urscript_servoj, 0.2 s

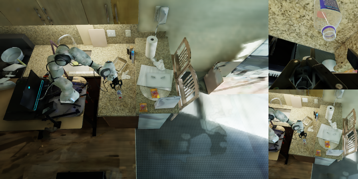R joints 50 17 -49 -133 -30 148 104, 545 -60 219, 13 -46 -88, 96 28 -1, 62. Camera 601 -813 1644, 8 45 -89, 99 -17 0
servoj([0.8781, 0.2918, -0.8525, -2.3268, -0.5279, 2.5757, 1.8147])
rq_move(76)

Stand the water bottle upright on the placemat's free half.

servoj([0.8763, 0.3024, -0.8508, -2.3185, -0.5253, 2.5761, 1.8138])
